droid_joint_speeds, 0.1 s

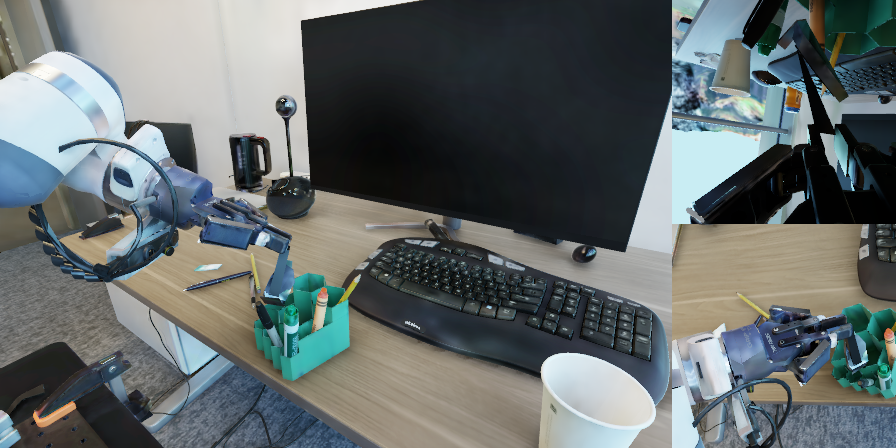R joints 53 20 -31 -136 -81 124 139, 540 9 186, 49 -76 -43, 79 59 -15, 17. Camera 258 -332 388, 70 60 -38, 64 -77 -4

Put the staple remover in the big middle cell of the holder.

[0.01, 0.13, 0.00, 0.02, -0.02, -0.03, 0.17, 1.00]
